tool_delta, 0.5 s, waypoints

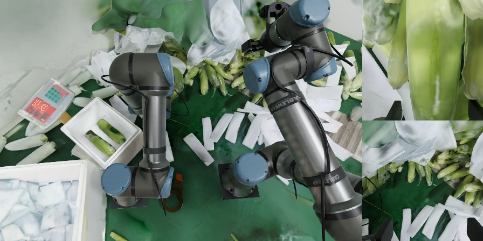R 273 591 593, -5 87 49, 100 0 9, 88. L -226 1178 761, -45 83 32, 89 38 27, 81. Camera 1270, -1 89 46, 100 1 0

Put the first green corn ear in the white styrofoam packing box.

L499500519500499500461
